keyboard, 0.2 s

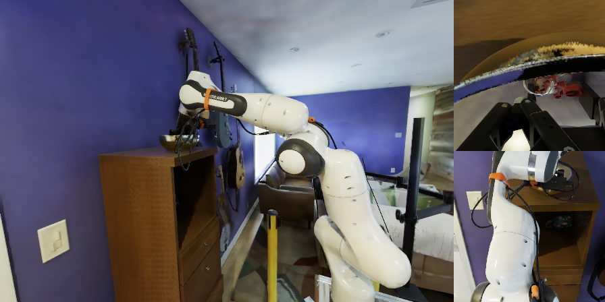R -228 78 844, -39 88 26, -53 2 -85, 51. Camera 695, 0 12 99, 100 4 0

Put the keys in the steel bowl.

> x40
